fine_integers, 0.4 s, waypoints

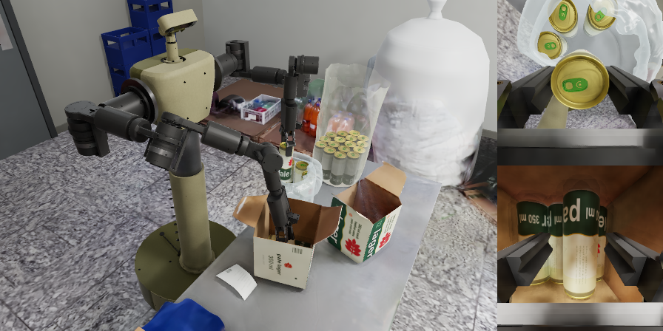R 599 -158 124, 30 -1 -95, 30 -95 11, 62. L 402 165 259, 2 -2 -100, 69 -72 3, 54. Camera 935 -886 982, -46 68 -56, 83 56 0
59949,-15780,12377,30032,4917,4585,6157,40245,16541,25885,28903,11607,192,5412

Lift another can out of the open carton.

60141,-16310,8573,30031,4804,4630,6396,39597,16127,18898,29215,11653,54,4080
